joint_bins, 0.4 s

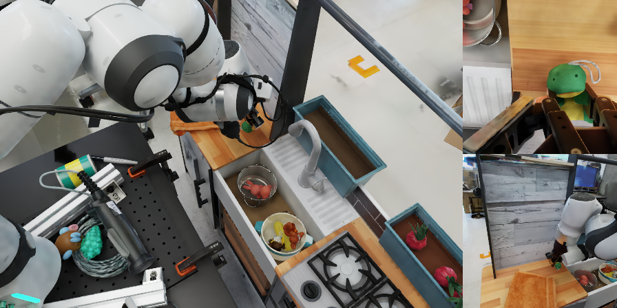R joints 12 64 4 -93 -44 169 49, 637 220 149, 25 0 -97, -11 99 -3, 32. Camera 271 -357 1080, 24 47 -85, 89 -46 0

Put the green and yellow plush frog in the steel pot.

94 124 141 114 167 119 149 0
